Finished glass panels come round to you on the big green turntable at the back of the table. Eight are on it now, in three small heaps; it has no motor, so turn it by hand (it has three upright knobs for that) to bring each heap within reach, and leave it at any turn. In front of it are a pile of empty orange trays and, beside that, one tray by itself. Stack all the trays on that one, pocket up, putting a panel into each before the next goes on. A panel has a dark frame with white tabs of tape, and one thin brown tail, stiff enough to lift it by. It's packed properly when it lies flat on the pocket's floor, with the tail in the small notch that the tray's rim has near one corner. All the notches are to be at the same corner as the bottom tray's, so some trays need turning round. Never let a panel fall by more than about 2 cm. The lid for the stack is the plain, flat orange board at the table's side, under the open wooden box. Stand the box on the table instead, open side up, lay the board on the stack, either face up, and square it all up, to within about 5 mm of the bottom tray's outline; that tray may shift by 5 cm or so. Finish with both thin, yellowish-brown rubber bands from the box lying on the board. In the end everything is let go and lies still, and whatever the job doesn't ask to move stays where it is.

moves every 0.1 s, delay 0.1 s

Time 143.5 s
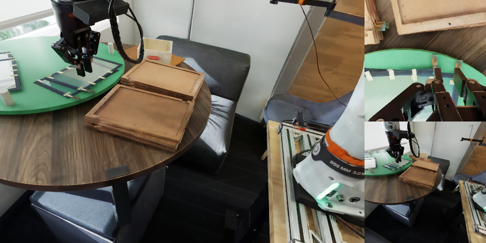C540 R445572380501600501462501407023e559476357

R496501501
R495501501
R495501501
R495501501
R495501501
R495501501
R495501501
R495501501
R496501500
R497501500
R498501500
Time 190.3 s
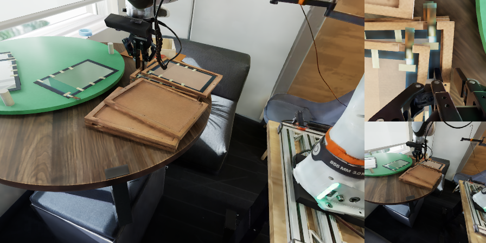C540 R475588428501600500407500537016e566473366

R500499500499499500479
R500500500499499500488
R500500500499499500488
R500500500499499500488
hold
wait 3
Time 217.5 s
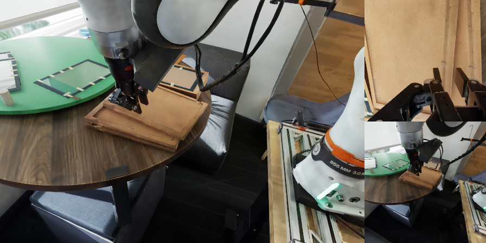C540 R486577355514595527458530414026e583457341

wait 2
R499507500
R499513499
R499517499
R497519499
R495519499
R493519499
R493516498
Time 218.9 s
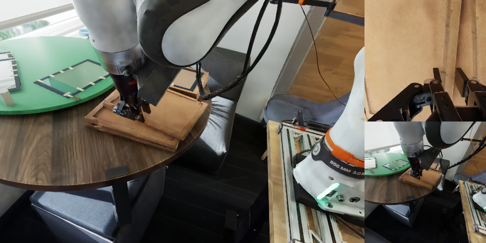C540 R488584355515595527459531414026e580458341

R493507499
R493506499
R493506498
R493506498
R495506499
R496505499
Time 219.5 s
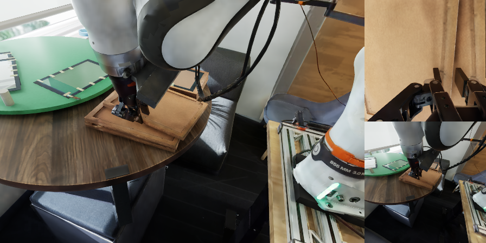C540 R486585355513595527458530414026e580459341

R498503500
hold
hold
R499498500
R499498500
R499498500
R499498500
R499498500
R500498500
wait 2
R501499500500500500474
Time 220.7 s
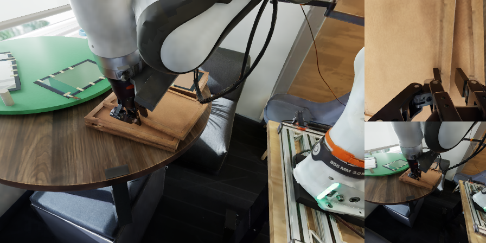C540 R486586355513595527458530415025e579459342

R501499500500500500474
R501499500500500500476
R501499500500500500485
R501499500499500500486
R501499500499500500486
R501499500499500500486
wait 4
R501496499500500500490
R500492498
R500488497501500499490
R500483496
R499475494502500498490
R499468492503500498490
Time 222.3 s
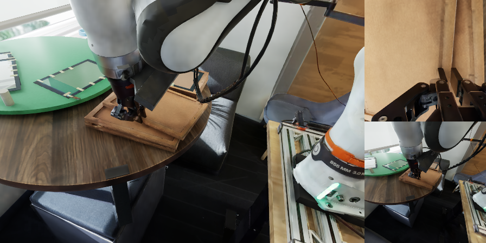C540 R486584354513595527458530415013e580459341

R498465491503500497490
R498465491503500497490
R499473494503500498490
R500480496502500498490
R501486498
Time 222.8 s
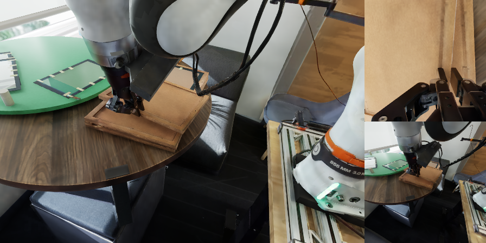C540 R485578352513595529458532415013e582458340

R502489499
R501490499
R501489499
R500490499
R500492499
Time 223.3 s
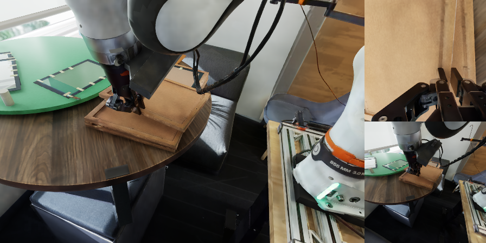C540 R485576352515594530458533415013e582458340

R500496499
hold
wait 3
R502502505500505500490
R503502509499509501490
R505502516498516502490
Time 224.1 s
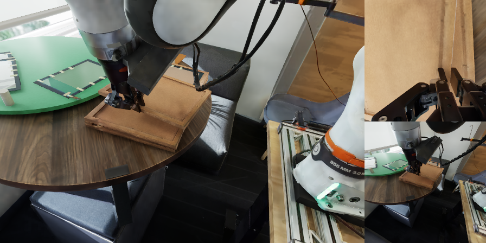C540 R486575353516594529455533417013e582458341

R505501523498521502490
R507500529498526502490
R507500532499530502490
R508500535500534501490
R509501537500537501490
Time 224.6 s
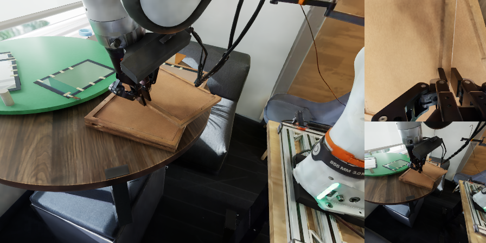C540 R490574363523595520430530436013e582458343

R508502538500539500490
R507503539500541500490
R506505539500541499490
R506506539500541499490
R506506539501541499490
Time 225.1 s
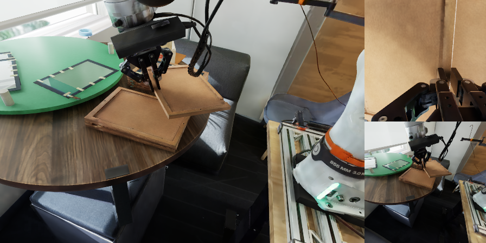C540 R494573377529595507407530477013e581459347

R506506540501542499490
R506506540501542499490
R506506540500542499490
R506506540500542499490
R507506540500542499490
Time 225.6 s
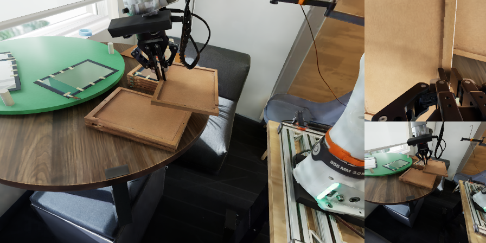C540 R498573391528596492408529525013e580460352

R507506540500542498490
R507506540499542498490
R507506540499542498490
R506507541499542498490
R507507541500542498490
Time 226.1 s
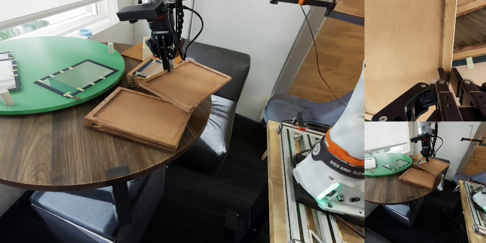C540 R502574405521595479431530566013e580461357

R507506541500543498490
R507506541500543499490
R506506542499543499490
R506506543500543500490
R505507544500543500490
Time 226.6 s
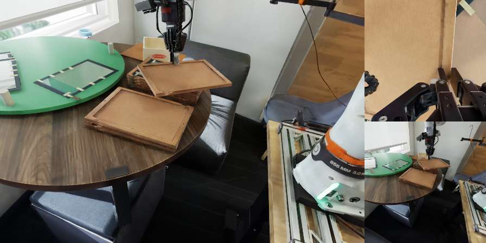C540 R506573419509595470472531591013e580462362

R504508544500541500490
R503508543501540500490
R502508540501536500490
R502508537501534500490
R501512533501530500490
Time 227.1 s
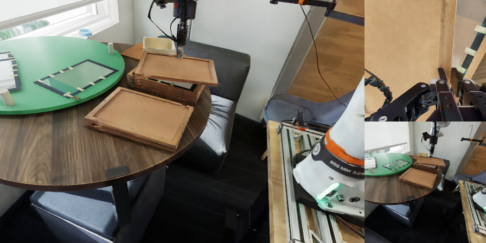C540 R509573430497595469512532594013e581463365

R500517531501527500490
R499522524501519500490
R498526518501513500490
R497525513501509501490
R497522511501507501490
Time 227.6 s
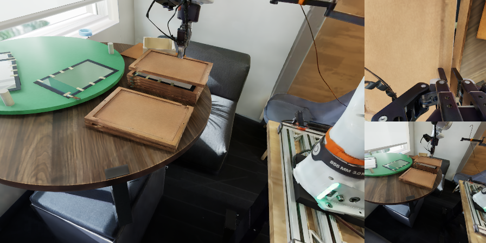C540 R510578435493595469526532591013e580464367

R498518510502506501490
R498515510502506501490
R498512509502506501490
R498510508501505502490
R498508508501505502490
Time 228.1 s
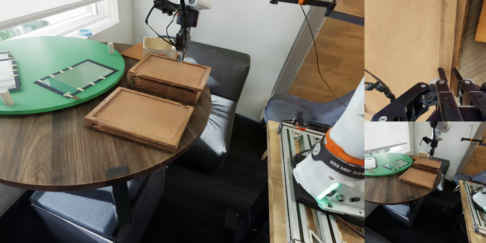C540 R510581435493595469527531591013e578465368

R499508508501505502490
R499508508501505501490
R499508508502505501490
R500507507501504501490
R501505505501503501490
